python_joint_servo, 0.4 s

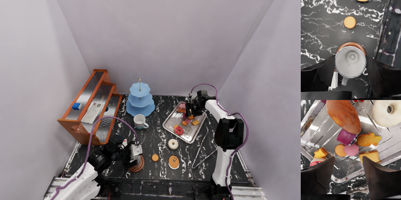R joints 2 125 106 -49 -15 -9, 480 -253 79, 35 26 -90, 27 -95 -16, 62. L joints -31 43 28 -32 32 32, 145 130 107, 23 -75 -63, -96 -26 -4, 68. Camera -77 50 847, 68 1 -74, 4 -100 2
right.servo_j([0.035, 2.186, 1.854, -0.857, -0.253, -0.155])
right.gripper.move(0.062)
left.servo_j([-0.538, 0.754, 0.495, -0.564, 0.554, 0.559])
left.gripper.move(0.068)

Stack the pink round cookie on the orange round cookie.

right.servo_j([0.028, 2.189, 1.838, -0.861, -0.281, -0.171])
left.servo_j([-0.534, 0.752, 0.503, -0.561, 0.560, 0.559])
left.gripper.move(0.027)
